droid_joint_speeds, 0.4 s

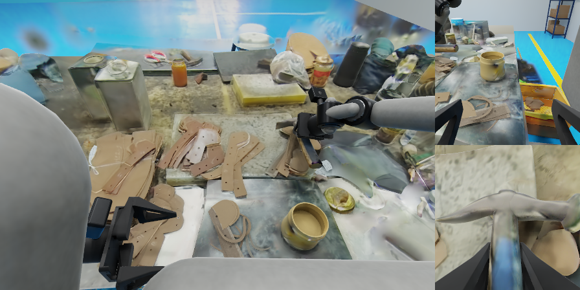R joints -67 45 -84 -83 108 12 19, 584 -199 91, 61 15 -77, 3 -99 -16, 28. L joints -52 89 -109 -108 38 -66 -40, 210 143 166, 10 -99 -8, -100 -10 0, 89. Torso joints 548. Base. Camera 66 60 542, 71 0 -71, 1 -100 1

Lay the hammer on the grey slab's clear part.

[-0.02, -1.15, 0.14, 1.38, 0.21, 0.07, 0.00, 1.00, 0.00, 0.00, 0.00, 0.00, 0.00, 0.00, 0.00, 0.00, 0.000, 0.000, 0.000, 0.003]
